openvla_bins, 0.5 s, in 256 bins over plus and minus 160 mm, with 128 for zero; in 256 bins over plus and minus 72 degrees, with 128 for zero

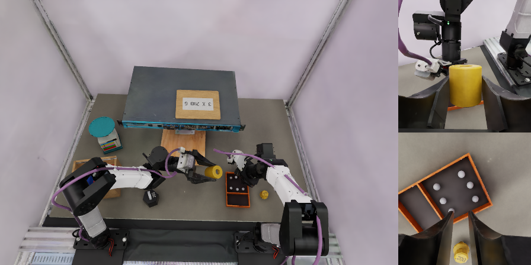R 193 203 960, -45 26 86, 50 -72 48, 23. L 51 144 802, 98 10 -19, -17 89 -42, 46. Camera 964, 3 -57 -82

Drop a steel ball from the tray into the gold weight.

109 130 140 135 122 130 65 128 128 128 128 128 128 0
